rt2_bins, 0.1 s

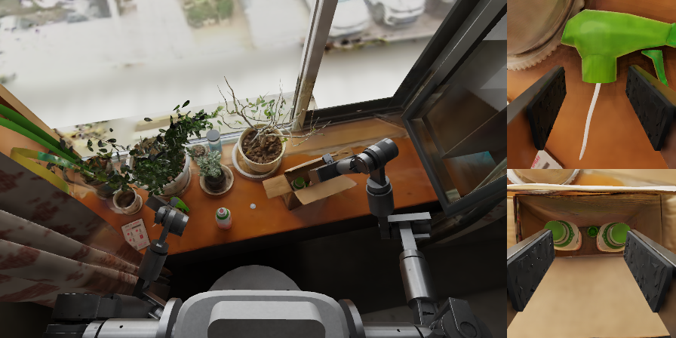R 536 -236 295, 35 14 -93, 37 -93 0, 52. L 462 373 50, 37 15 -92, -47 -82 -33, 45. Camera 71 20 1309, 42 0 -91, 1 -100 1

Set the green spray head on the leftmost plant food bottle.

0 128 128 128 128 128 128 116 129 129 127 128 128 127 135
